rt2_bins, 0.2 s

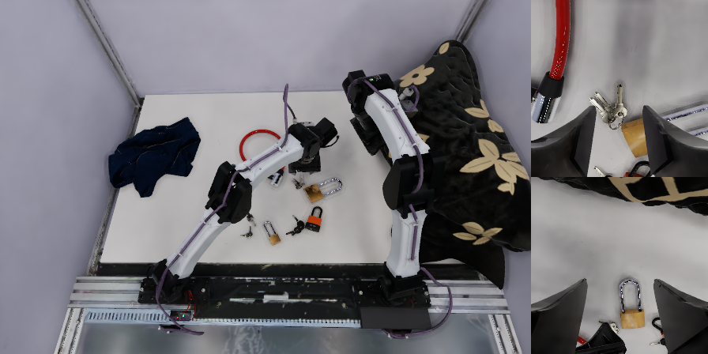R 408 -266 180, 15 -49 -86, -95 -32 1, 70. L 388 -72 51, 40 3 -91, 6 -100 -1, 48. Camera -163 2 965, 50 5 -87, 2 -100 -4

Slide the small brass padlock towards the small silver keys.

0 128 128 128 128 128 128 46 112 139 149 129 130 150 110
